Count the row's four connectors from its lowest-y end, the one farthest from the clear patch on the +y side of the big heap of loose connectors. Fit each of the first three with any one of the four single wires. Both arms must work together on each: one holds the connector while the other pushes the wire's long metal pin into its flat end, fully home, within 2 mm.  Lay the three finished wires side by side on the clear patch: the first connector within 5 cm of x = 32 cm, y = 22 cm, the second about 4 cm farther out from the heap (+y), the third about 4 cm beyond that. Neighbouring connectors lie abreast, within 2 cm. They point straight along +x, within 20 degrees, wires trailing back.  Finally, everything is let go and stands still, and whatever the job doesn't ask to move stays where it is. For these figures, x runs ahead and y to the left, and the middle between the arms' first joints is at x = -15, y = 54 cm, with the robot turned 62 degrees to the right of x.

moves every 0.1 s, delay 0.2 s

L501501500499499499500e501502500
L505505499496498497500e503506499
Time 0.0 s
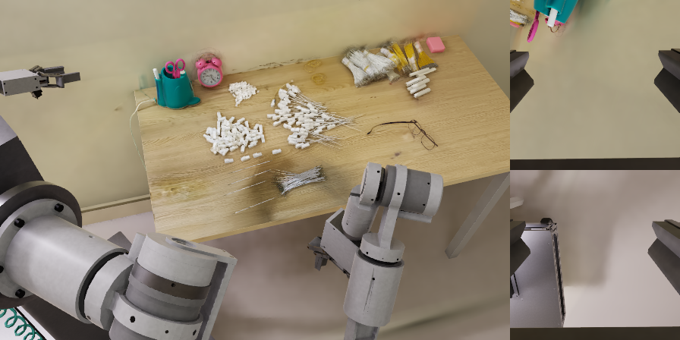C554 R541737355500600501568501427076e541703303 L371747518569537562428531561076e248681486

L509510500492496495500e506512499
L513514501488494492500e510518498
L518518501485491489500e515523498
L523522500482489487500e520529499
L529525498479488485500e524532499
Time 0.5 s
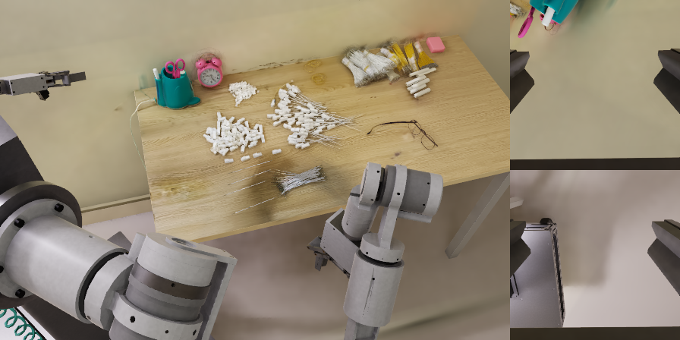C554 R541737355500600501568501427075e541703303 L375753520567539564426549547076e253688486

L535526497477488484500e528533499
L541526495475487482500e533535500
L546526492473486481500e539536501
L553524487472486481500e544535502
L559522483470486480500e549534502
